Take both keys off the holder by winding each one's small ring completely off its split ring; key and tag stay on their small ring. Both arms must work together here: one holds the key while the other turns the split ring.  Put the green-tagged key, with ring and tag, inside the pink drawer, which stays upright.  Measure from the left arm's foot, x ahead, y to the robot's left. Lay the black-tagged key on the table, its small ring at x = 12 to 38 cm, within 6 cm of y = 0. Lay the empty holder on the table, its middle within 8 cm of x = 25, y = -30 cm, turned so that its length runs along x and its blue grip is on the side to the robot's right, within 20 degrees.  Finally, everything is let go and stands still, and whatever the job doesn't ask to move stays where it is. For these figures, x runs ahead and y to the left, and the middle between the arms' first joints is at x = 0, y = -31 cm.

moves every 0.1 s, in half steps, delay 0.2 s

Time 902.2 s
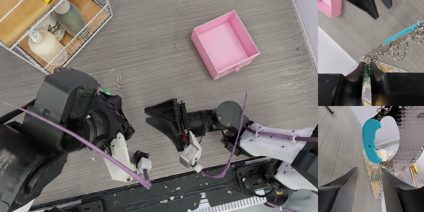C580 R492651270401500486494410542043 L479623273544585527441551437005

R554472503458502495500
R555474501455500492500
R557476502453500490500
R539494498461498490500
R520512494471496490500
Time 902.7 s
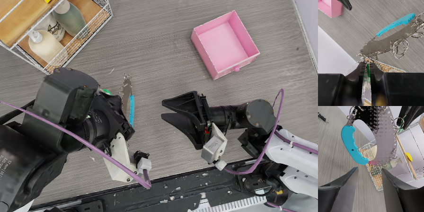C580 R502640272401494491500418557043 L479623273544585527441551437005

R504528493478494489500
R499530496484496490500
R498522498489496492500
R498516500493498494500
R498514500495498495500
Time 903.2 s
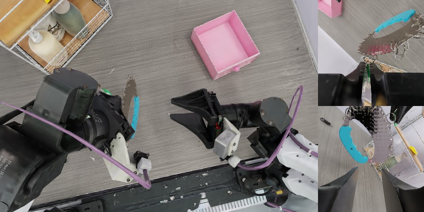C580 R507638272400495492499425566043 L479623273544585527441551437005

R500506502
hold
R500496502
R500494502
R500492502
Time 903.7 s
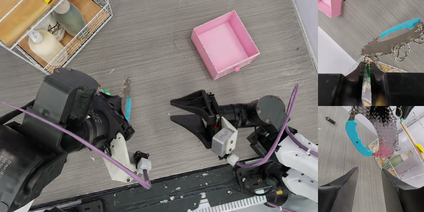C580 R507641271400498491495428569043 L479623273544585527441551437005

R500492502
R500492502
R500492502
R500492502
R498494502
